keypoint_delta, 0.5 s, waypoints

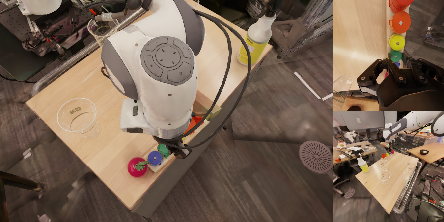R 8 564 187, 0 100 1, 69 1 -72, 36. Camera 601, 1 89 45, 100 -1 0

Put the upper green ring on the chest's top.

R476472526506499491490500507
